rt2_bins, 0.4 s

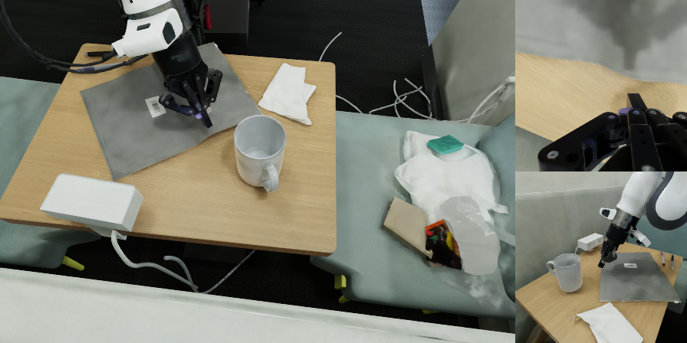R 565 144 64, 33 25 -91, -64 77 -2, 0. Camera 929 244 552, -46 0 -89, 0 100 0

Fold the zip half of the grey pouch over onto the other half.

0 128 128 127 127 128 129 255
